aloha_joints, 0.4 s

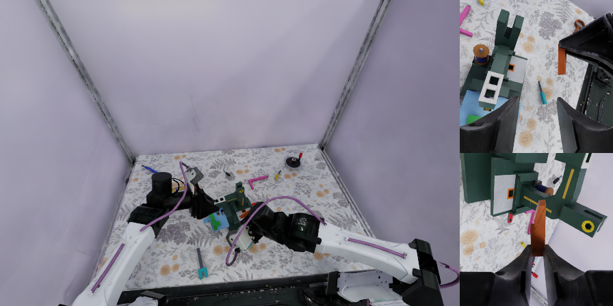R joints 60 73 63 -36 18 -71, 244 -46 215, 59 42 -68, 57 37 73, 13. L joints -16 69 59 -18 54 3, 267 89 259, 28 -92 -29, -87 -37 34, 42. Camera -95 53 879, 70 -5 -72, -9 -100 -2
[-0.288, 1.210, 1.021, -0.316, 0.939, 0.048, 0.48, 1.040, 1.279, 1.106, -0.631, 0.307, -1.234, 0.15]

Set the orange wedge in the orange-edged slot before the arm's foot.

[-0.443, 1.353, 1.138, -0.366, 0.959, -0.197, 0.48, 1.038, 1.248, 1.132, -0.571, 0.293, -1.267, 0.00]
